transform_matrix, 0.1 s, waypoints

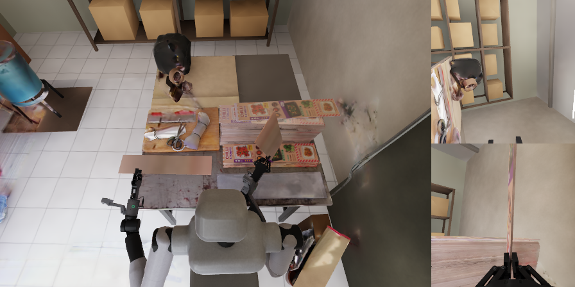R 388 -230 236, 70 -54 46, -63 -78 5, 3. L 353 428 177, 96 -9 26, -27 -4 96, 33. Camera -122 25 1222, 52 0 -86, -2 -100 -2
right matrix: -0.332 -0.629 0.702 0.388 0.328 -0.775 -0.540 -0.230 0.884 0.051 0.464 0.236; gripper: 0.003
left matrix: 0.077 -0.269 0.960 0.353 0.995 -0.045 -0.092 0.428 0.068 0.962 0.264 0.177; gripper: 0.033

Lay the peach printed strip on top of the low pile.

right matrix: -0.423 -0.518 0.744 0.386 -0.013 -0.817 -0.576 -0.240 0.906 -0.254 0.339 0.218; gripper: 0.000
left matrix: 0.079 -0.211 0.974 0.349 0.996 -0.033 -0.088 0.462 0.051 0.977 0.207 0.152; gripper: 0.034
